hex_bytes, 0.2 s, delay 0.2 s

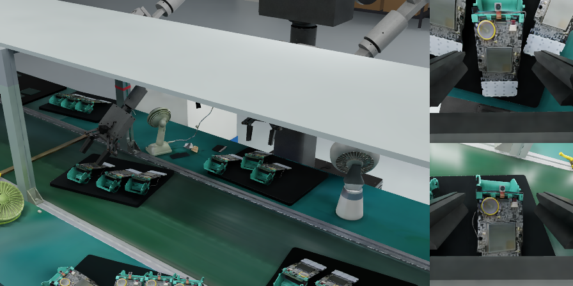R -434 850 1655, -58 69 -43, -76 -26 60, 73. L 164 848 1779, -13 95 -29, -92 0 40, 72. Camera 934, 0 43 90, 100 0 0

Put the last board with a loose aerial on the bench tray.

7918078AE8008008000028007FB8B2800800800002
